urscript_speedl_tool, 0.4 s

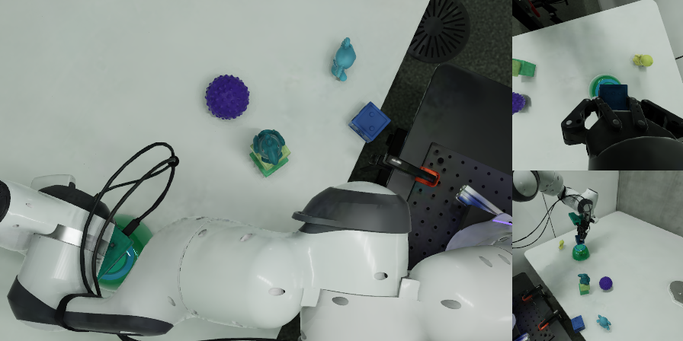R -260 1201 -93, 22 94 -26, -69 -4 -72, 48. Camera 1363, 0 100 4, 100 0 0

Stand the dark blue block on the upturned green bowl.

speedl(in_tool([-0.013, 0.003, 0.032, 0.00, -0.02, -0.01]), a=5)
rq_move(232)
